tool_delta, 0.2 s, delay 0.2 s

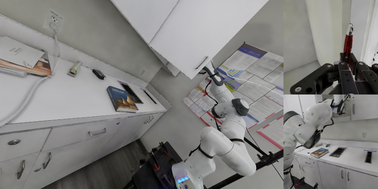R 245 -224 1002, -83 41 37, 27 89 -36, 12. Camera 356, 22 29 93, 80 -60 0

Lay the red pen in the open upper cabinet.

R502475484503502495488
